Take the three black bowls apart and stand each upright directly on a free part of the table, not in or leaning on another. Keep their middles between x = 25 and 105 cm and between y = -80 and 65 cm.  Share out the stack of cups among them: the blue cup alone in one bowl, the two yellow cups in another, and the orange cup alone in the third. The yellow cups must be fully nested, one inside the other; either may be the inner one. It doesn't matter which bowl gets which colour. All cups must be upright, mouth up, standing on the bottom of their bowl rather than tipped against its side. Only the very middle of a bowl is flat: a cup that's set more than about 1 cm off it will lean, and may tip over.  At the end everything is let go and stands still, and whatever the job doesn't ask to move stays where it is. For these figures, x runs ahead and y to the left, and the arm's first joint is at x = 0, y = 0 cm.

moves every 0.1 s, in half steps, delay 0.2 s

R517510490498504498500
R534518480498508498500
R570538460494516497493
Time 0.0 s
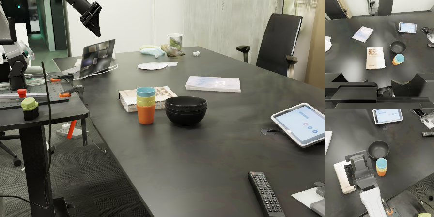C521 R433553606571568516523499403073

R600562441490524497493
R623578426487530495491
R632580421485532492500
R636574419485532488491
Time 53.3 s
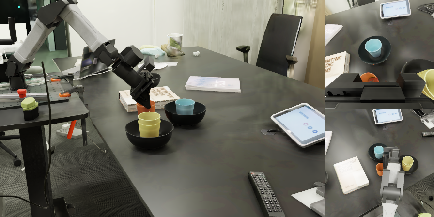C521 R486617563572569513507511401036

R496504500
hold
hold
hold
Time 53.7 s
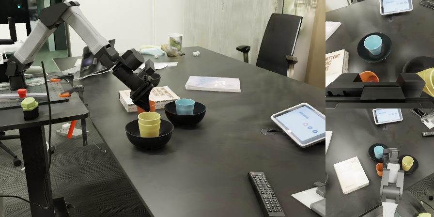C521 R486619563571570513507511401036

hold
hold
R498498500500500500464
R498498500500500500464
R498498500500500500479
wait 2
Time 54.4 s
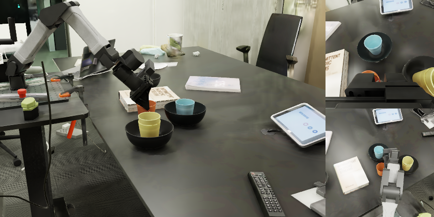C521 R485619564570570513507511401002

hold
R500470500
R500440500
R502392500
R506344497
R513328527497500490498
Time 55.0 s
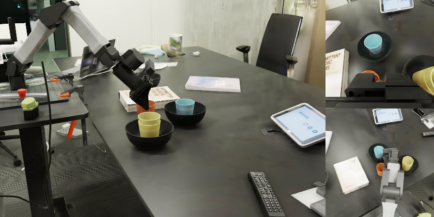C521 R484618564568572513507512401002

R511340559499498490498
R496400609499496494498
R486458646
R477494659505498506498
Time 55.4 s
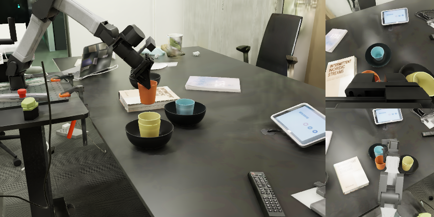C521 R487596568571569513508510401002

R475504654505502506498
R483492641504506502498
R493476634504508496498
R499466635505508491498
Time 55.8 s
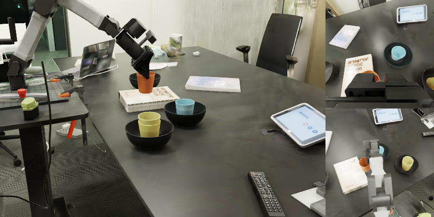C521 R484596596567572518515511402002

R499464637505508491498
R503464640505508489498
R510466642507508489498
R508478642505508493498
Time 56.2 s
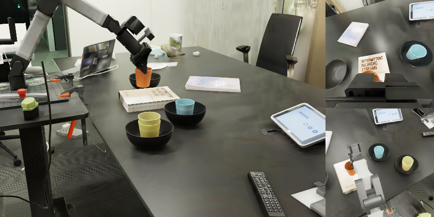C521 R480595620566573519516511402002

R501500639504508500498
R495514635503508506498
R491518636501506506498
R491518634501506506498
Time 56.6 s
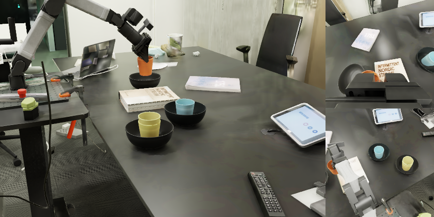C521 R481590646570568522519512403002

R491516634500506504498
R491546616501506506498
R490578596501508506498
R492614551497508508498
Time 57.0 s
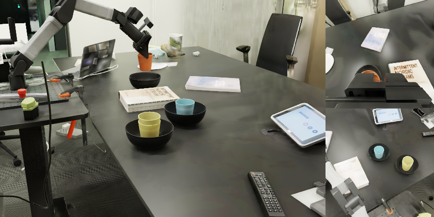C521 R480591674569568525521514403002

R496634523497508508498
R504612504498508504498
R514584498502508498498
R518546502505506493498
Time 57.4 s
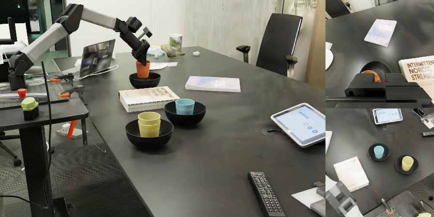C521 R476606682566572522520512403002

R521524508509504491498
R519514508507504491498
R517514504507504493498
R512516503506504495498
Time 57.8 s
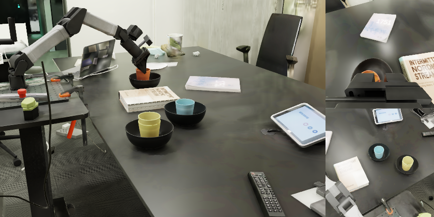C521 R477614682566572521519511402002

R510518501
R508518499
R508518499
R506518497
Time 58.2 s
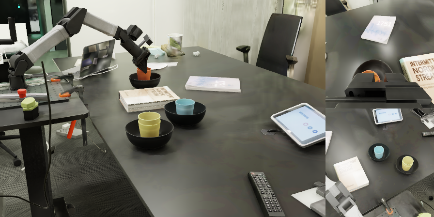C521 R478613682567571522519512403002

R504516498
R504508496
R504500498
R504496498
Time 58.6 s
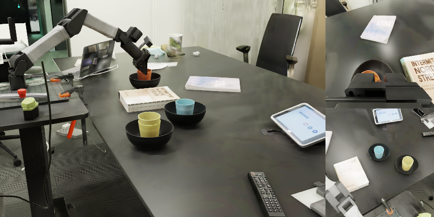C521 R478616683568570522518513402002

R504496498
hold
hold
hold
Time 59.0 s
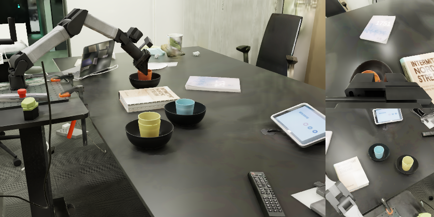C521 R478616682568570522517513402002

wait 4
R498498502500500500534
R498498502500500500534
R498498502500500500527
R498498502500500500506
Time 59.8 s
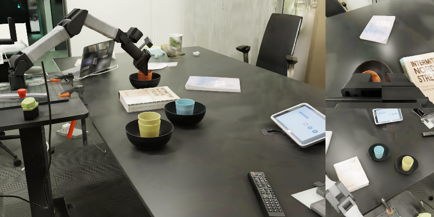C521 R479616682568570522517513402030

R498498500
hold
hold
hold
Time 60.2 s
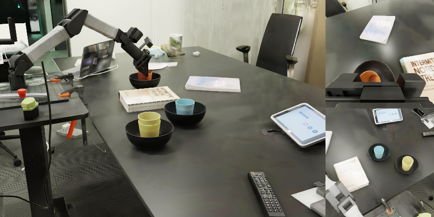C521 R479616682568570522517513402036

R500462498
R499428494
R475388477
R453348461
R438342450504500496523
R440358452505500493523
R458412468504500496513
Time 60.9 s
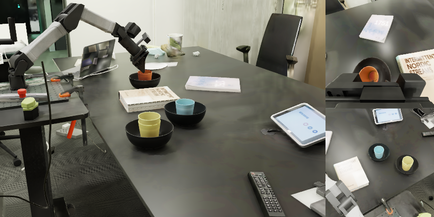C521 R473607678566572520517511402041

R472464481
R485496492
R489504491
R491496493
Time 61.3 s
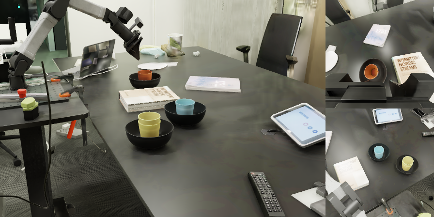C521 R468592673568570521517513402060

R493494495
R493492495
R496488498
R496486498
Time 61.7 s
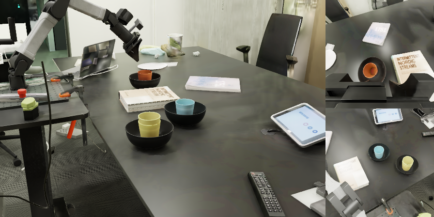C521 R467593672568571521517513402060

R498488498
R500490498
R500494500
hold
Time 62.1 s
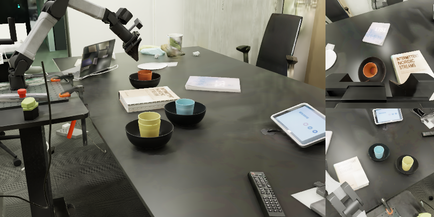C521 R467591672568570521517513402060

hold
hold
hold
hold
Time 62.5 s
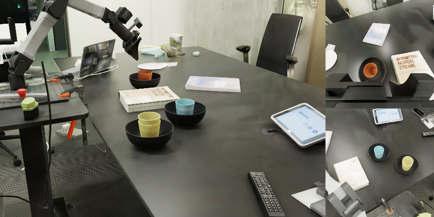C521 R467591672568570521517513402060

hold
hold
hold
hold
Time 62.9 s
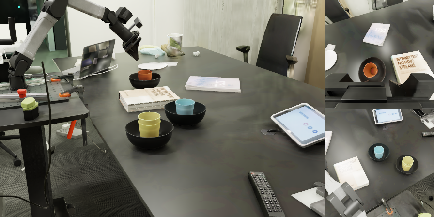C521 R467591672568570521517513402060

hold
hold
hold
hold
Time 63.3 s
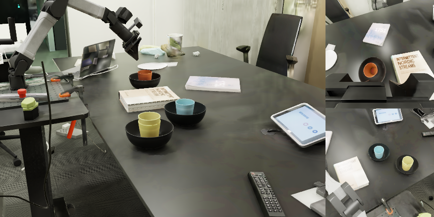C521 R467591672568570521517513402060

hold
hold
hold
hold
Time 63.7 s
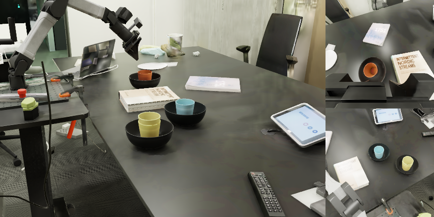C521 R467591672568570521517513402060

done
